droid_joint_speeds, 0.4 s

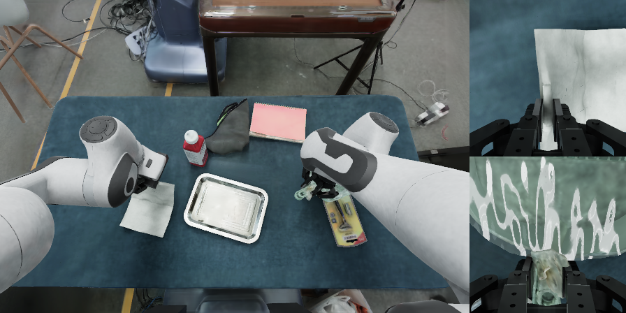R joints 4 13 -12 -135 21 132 -11, 452 -280 89, -19 26 -95, -86 -52 3, 22. L joints -2 8 -2 -140 1 148 58, 487 219 110, 0 1 -100, -95 30 0, 9. Camera 244 -38 860, 39 -1 -92, -2 -100 0

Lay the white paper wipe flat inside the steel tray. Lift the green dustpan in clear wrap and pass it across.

[0.01, -0.20, -0.03, -0.15, 0.14, 0.12, 0.53, 1.00, 0.01, -0.32, -0.02, -0.08, -0.02, -0.23, 0.71, 1.00]
